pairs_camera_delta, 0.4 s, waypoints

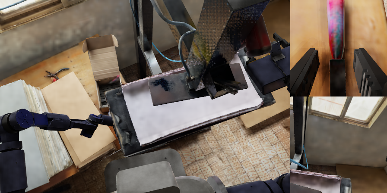R 342 -154 685, -20 -74 64, 90 -40 -19, 82. L -61 163 1267, 59 24 77, 38 76 -52, 26. Camera 1273, 0 -33 -94

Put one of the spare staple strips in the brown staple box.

R: position x=+0 y=+0 z=+0 | L: position x=-37 y=-15 z=-46 rotation rx=-0.3 ry=+0.1 rz=-0.1 grip=+1
